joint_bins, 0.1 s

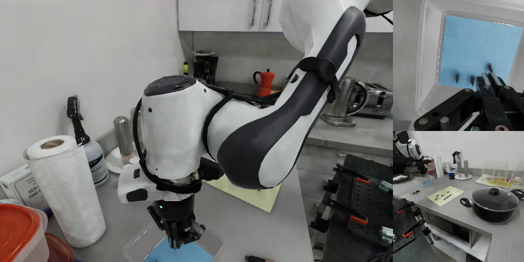R joints 23 42 26 -103 -27 139 -35, 447 480 94, 2 2 -100, -99 -15 -2, 6. Camera 259 645 495, 56 -69 -47, -77 -63 1

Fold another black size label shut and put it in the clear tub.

129 131 127 129 127 130 129 0
